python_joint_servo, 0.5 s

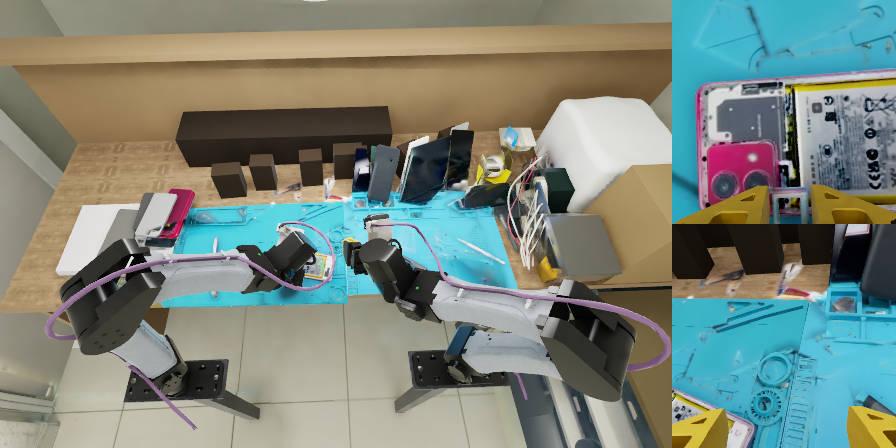R joints 52 67 25 11 31 28, 264 -109 136, 86 26 -45, 21 -97 -16, 48. L joints -54 95 47 -18 -23 -34, 253 69 43, 54 -8 -84, -25 -97 -7, 14. Camera -143 -33 850, 54 -2 -84, -4 -100 0
right.servo_j([0.915, 1.168, 0.429, 0.185, 0.548, 0.490])
right.gripper.move(0.048)
left.servo_j([-0.944, 1.652, 0.823, -0.320, -0.402, -0.586])
left.gripper.move(0.014)

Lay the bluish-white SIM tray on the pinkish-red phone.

left.servo_j([-0.949, 1.612, 0.841, -0.212, -0.474, -0.585])
left.gripper.move(0.010)
